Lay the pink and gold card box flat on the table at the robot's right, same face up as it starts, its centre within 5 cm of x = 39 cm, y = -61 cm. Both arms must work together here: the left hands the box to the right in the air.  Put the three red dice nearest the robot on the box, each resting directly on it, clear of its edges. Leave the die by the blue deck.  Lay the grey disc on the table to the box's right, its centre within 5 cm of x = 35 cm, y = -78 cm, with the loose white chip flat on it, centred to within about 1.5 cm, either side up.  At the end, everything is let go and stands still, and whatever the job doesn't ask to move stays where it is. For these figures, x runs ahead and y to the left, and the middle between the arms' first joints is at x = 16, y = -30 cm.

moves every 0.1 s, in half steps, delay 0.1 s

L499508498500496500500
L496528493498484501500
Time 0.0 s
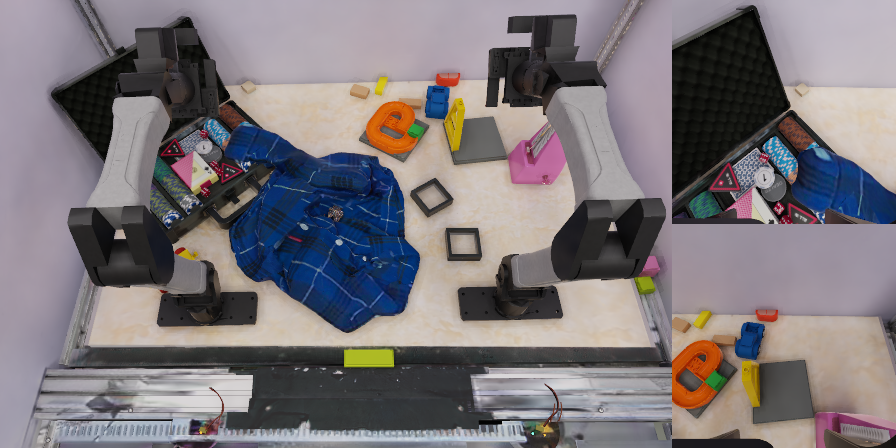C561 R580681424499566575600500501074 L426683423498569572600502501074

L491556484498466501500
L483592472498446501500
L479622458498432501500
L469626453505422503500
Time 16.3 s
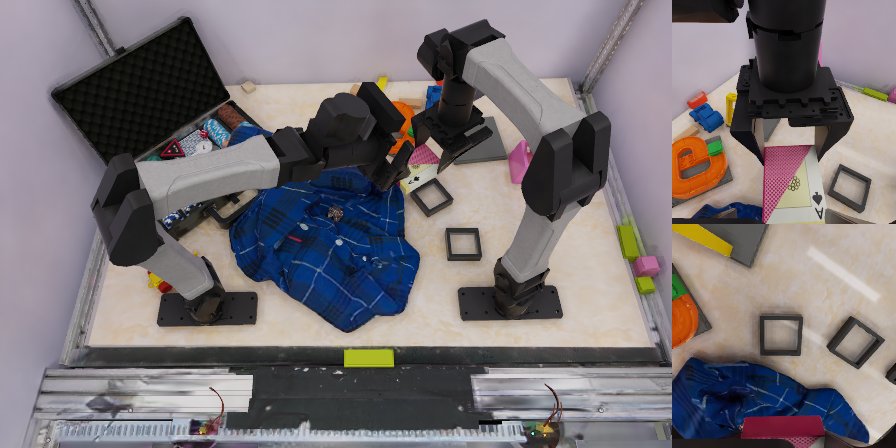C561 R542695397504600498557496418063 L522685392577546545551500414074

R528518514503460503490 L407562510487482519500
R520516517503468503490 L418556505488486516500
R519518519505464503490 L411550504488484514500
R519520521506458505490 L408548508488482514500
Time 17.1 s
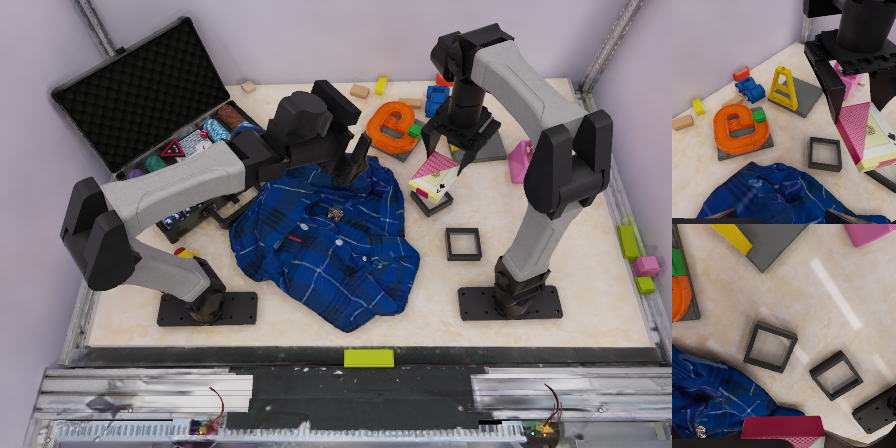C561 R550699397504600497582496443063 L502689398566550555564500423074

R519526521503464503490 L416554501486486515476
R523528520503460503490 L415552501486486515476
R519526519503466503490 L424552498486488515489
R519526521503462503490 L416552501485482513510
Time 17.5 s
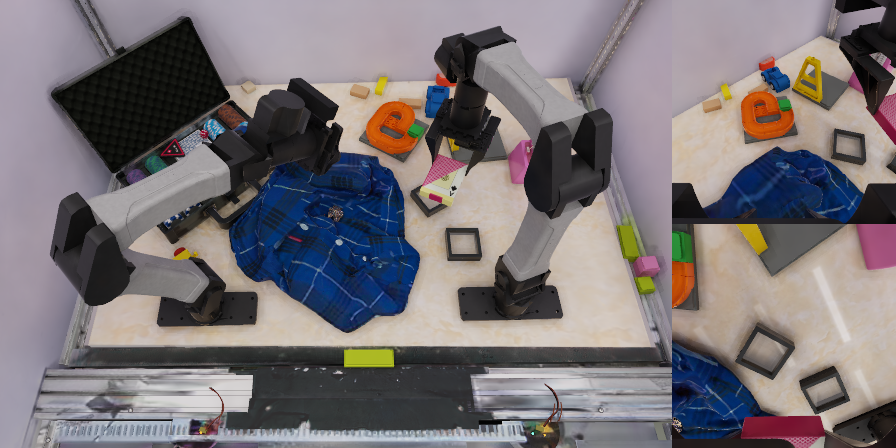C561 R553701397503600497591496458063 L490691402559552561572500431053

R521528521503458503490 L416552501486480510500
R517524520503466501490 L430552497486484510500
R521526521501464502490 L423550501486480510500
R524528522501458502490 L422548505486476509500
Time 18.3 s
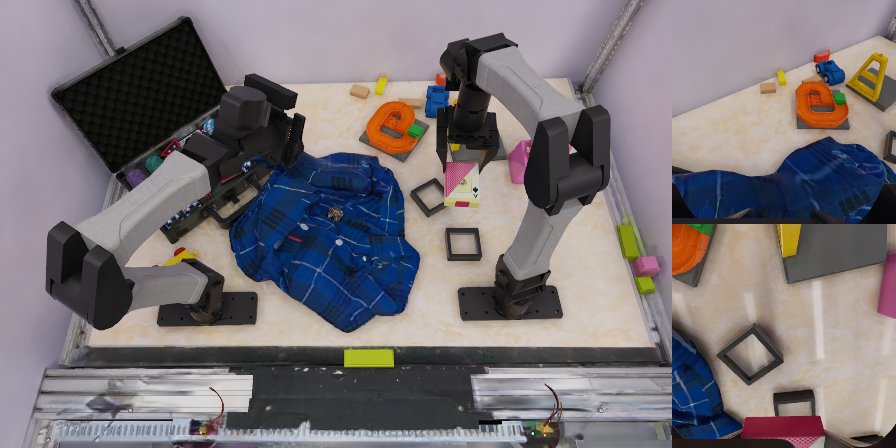C561 R560706398503600497600496494063 L471693410544553572586500448050

R523526520503464503490 L427548502485476507500
R524526522503460503490 L425546502485476505500
R519522519503468501490 L437546499485480505500
R522524518503464501490 L427548502485476505500
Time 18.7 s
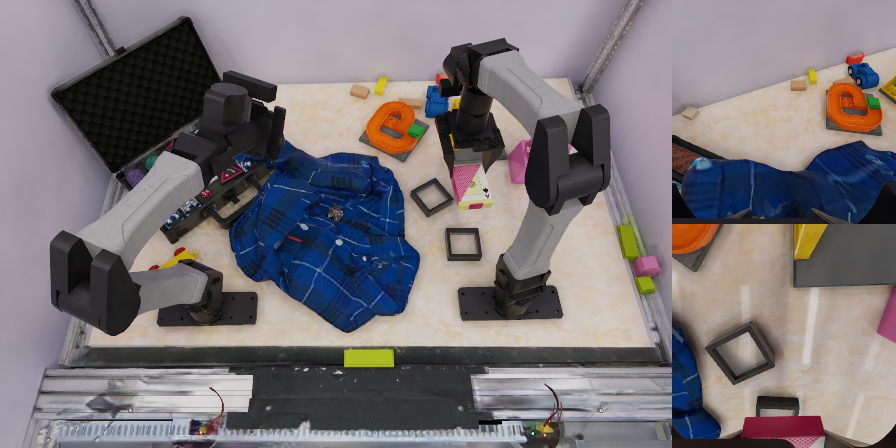C561 R563708398503600496599497512063 L460694414533554578592500461050

R525526520503460503490 L428548504485476505500
R520524519503466501490 L439546498485480505500
R523524520503464503490 L430548503484476503500
R524524522503460503490 L428552505484474503500
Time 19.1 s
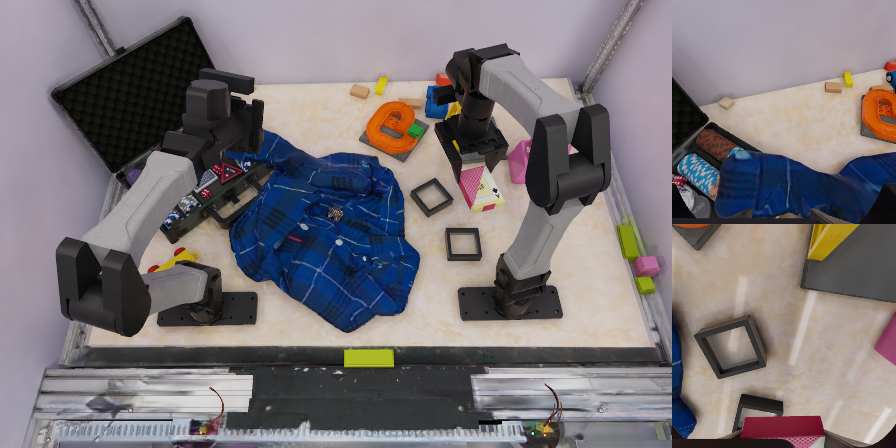C561 R566711398503600496596498529063 L451694417524554581596500472050

R519522519503468503490 L440552502484478503500
R520524519503464501490 L436558503484478503500
R520526519505458503490 L433562506485476500500
R522536516505454503490 L416566512485480500500
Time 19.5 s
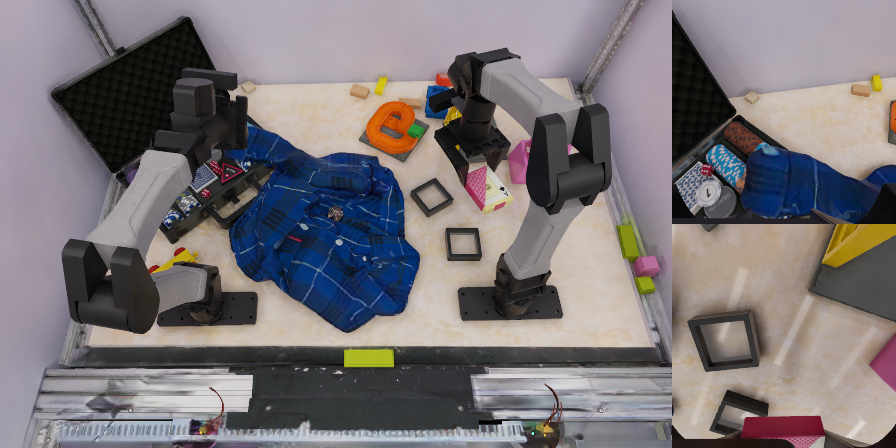C561 R569714398503600495589499546063 L441696419513556582599500484050

R524540516505454503490 L412568515487488500500
R517528520508466504490 L446556508492500500500
R511530522509472503490 L459554504494508500500
R505534522512478505490 L468552504493510498500
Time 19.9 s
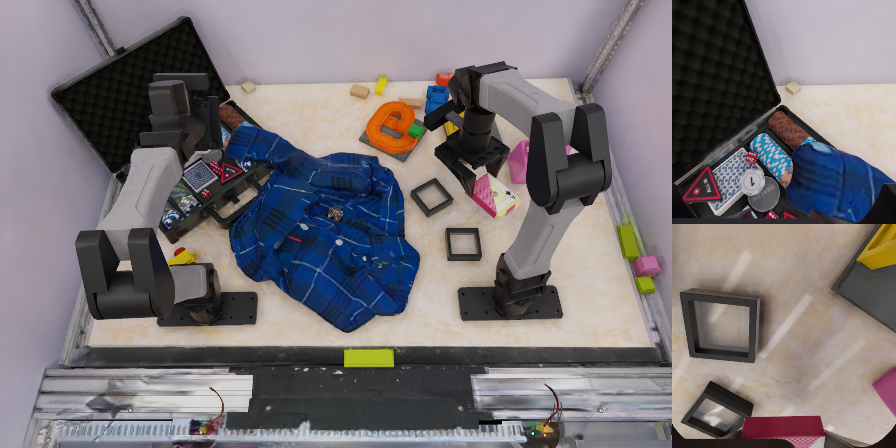C561 R572719397504600492578502563063 L428701422504558581600501494050

R503538518509482503490 L462554506493510498500
R502526518509488503490 L473552500493508498500
R499516523512490505490 L484550497493510498500
R497512524511492503490 L488546495493510498500
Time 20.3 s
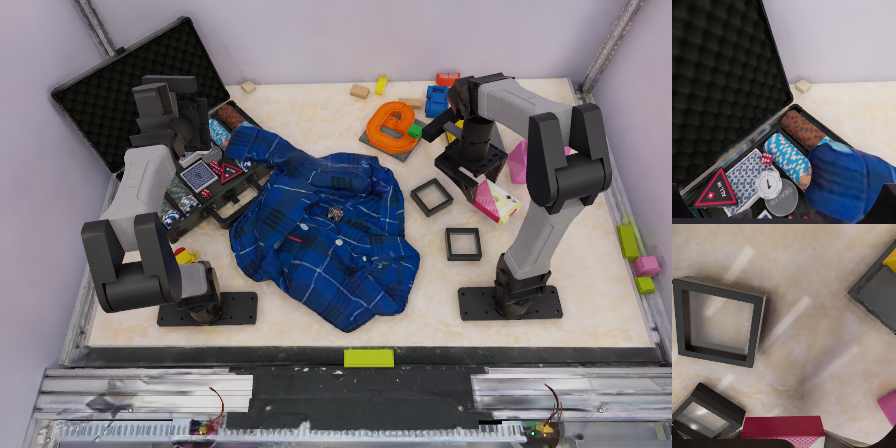C561 R573724396504600492573502569063 L422703424505558581600501493050

R498512520511494503490 L482546497493506498500
R497510518509496503490 L484548495492506496500
R497510518509496503490 L487546493492506496500
R497506518509496501490 L489546493492506496500
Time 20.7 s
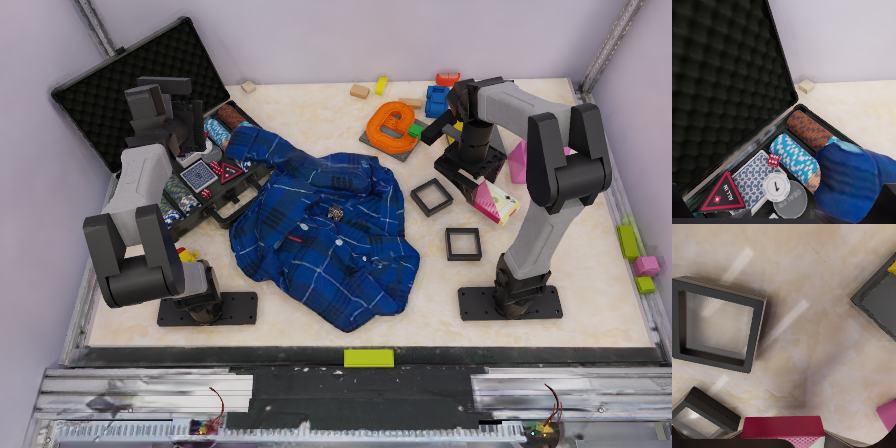C561 R573726396504600493571502571063 L418705425506557582600501492050

R497506516509498501490 L489546493492504496500
R497508516509498501490 L491546490491504497500
R498506513507498502490 L495544489491504497500
R498504515507498502490 L498542488491504497500
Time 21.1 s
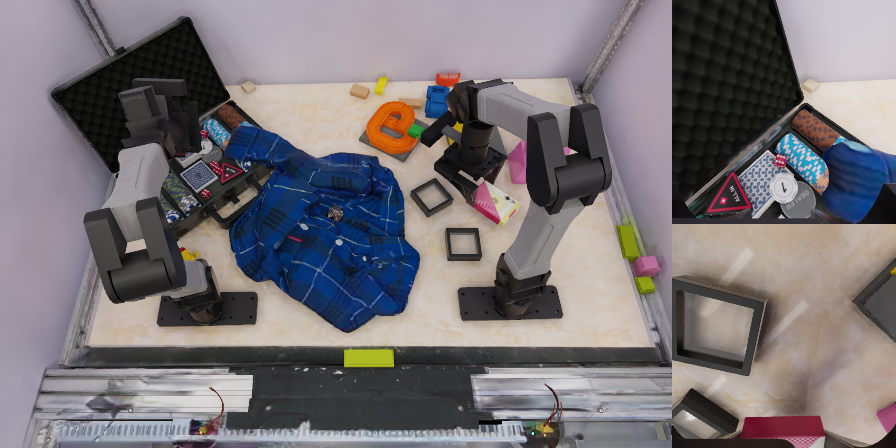C561 R574727396504600493570502571063 L416706425506557582600501492050

R497502516509500501490 L503538489492504496500
R497502516509500501490 L503538489492504496500
R497502516507500502490 L503538489491504497500
R497500516507500502490 L503534489491502497500
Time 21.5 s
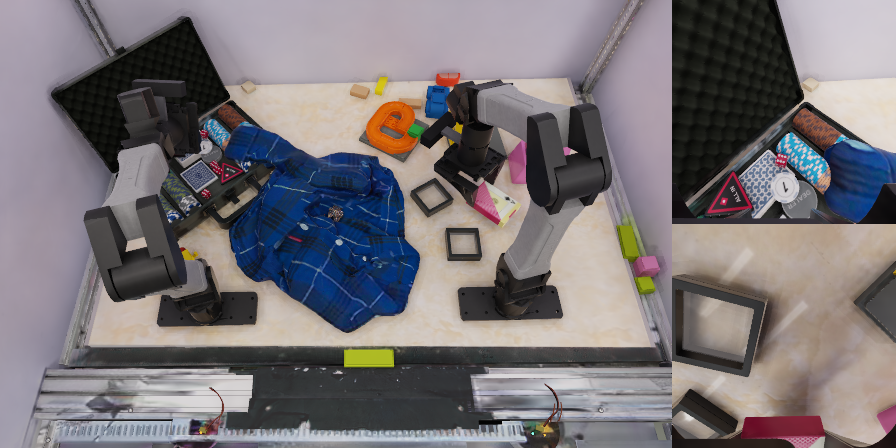C561 R574727397503600494570502572063 L415708425507558581600501491050

R496498514507500502490 L504520492495502497500
R497498511 L503508495
R498498507
R499498504
